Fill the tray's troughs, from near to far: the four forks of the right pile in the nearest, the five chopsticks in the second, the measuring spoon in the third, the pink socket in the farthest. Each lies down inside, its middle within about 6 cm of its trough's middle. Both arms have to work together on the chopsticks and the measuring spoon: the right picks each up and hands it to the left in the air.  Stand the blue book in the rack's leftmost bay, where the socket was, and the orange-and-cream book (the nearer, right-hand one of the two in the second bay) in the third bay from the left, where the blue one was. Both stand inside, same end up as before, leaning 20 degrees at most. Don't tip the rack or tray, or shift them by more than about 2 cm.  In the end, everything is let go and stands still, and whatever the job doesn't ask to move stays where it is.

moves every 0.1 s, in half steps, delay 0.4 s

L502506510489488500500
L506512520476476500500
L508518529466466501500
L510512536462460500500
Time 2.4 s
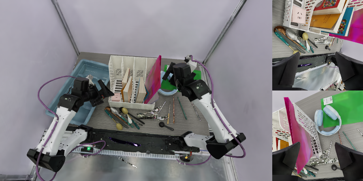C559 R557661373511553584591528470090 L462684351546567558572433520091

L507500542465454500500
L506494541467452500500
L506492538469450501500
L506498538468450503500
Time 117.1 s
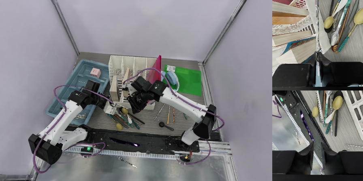C559 R504689331447585503555532577019 L465697351562576519464550421005

R564496513527502509500 L442490504482492508496
R563510512529502507500 L441494502480490506496
R581530507530504503500 L424492511478484507496
R564516510526504502500 L444492508483488503496
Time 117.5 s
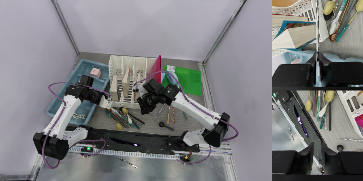C559 R516690330445583510557528577019 L454696356555581521470542414005

R559518516530504503500 L445496506482490505496
R556530519530506500500 L444498508479490505496
R570556516531510496500 L427498517478484507496
R556538516525508496500 L440500512480488506496
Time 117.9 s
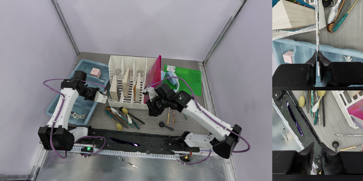C559 R527694329443580518558524578019 L443697359550585518478533408005

R555530523528510496500 L440504509479488508496
R558530532527514495500 L438504511479486508496
R573548530525518491500 L424506520475482509496
R560534523522514491500 L438506514479486508496
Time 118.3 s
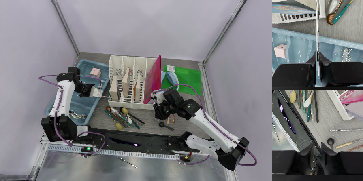C559 R536701328443578527561518578019 L435698363548587515486524404005

R563526529519516491500 L438510511476486508496
R568526533517518488500 L437514507475484507496
R585536538514524485500 L423518513472480507496
R565530524511516488500 L437516507476484505496
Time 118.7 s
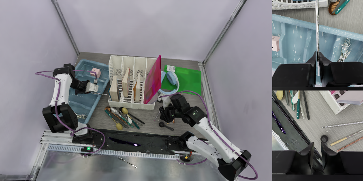C559 R545707329447576537567511573019 L425700368544589512494516401005

R558522523508514488500 L439524498475486504496
R556518525505514488500 L437530491473486502496
R568520530504520487500 L428538493469482501496
R558518523502516489500 L437534491473486500496
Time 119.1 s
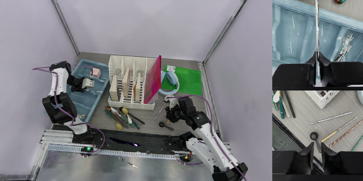C559 R556711334457576549578504563019 L416704373542591507502507400005

R553516522500514489500 L453544486473494497496
R555512523497514489500 L467552483474500495496
R566512529495522487500 L468566484471502493496
R553508525498516490500 L473554485476504494496
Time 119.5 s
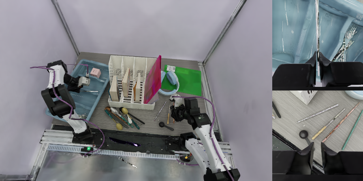C559 R565714337466577554585500553019 L407711375541591501510496401005

R560502520498518490500 L480558489481508494496
R573498518498522490500 L486560492486510495496
R580498514497526492500 L490560493487512496496
R579506527494524492500 L492564488484510496496
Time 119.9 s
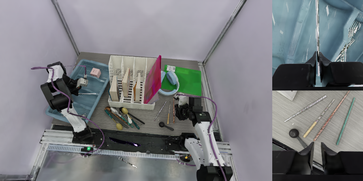C559 R573717339475581552590500543019 L403722373545589490511483402005

R574514541488522492500 L495560485484510496496
R564516548490518493500 L498548485489508498496
R549520565491512492500 L499532483490506499514
R537518569495506490500 L499520486493506499512
